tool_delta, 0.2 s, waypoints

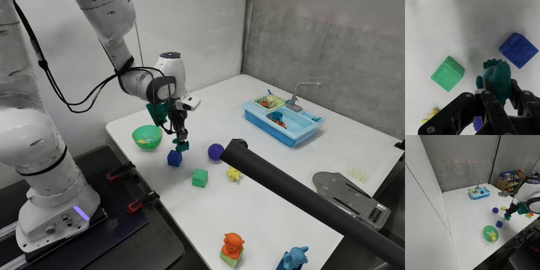R -91 569 671, 2 100 -2, -41 3 91, 26. Camera 752, 0 63 78, 100 0 0

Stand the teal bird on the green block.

R475455511502500499474
